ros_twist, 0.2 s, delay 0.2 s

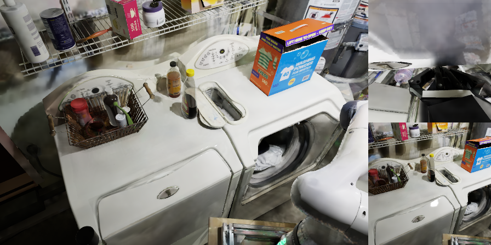R 593 -553 -98, 18 -14 -97, 53 85 -2, 0. Camera -273 352 850, 68 6 -73, 8 -100 -1

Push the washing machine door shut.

twist: {linear: {x: -0.117, y: 0.044, z: 0.003}, angular: {x: 0.13, y: 0.16, z: -0.01}}
gripper: {position: 0.000}
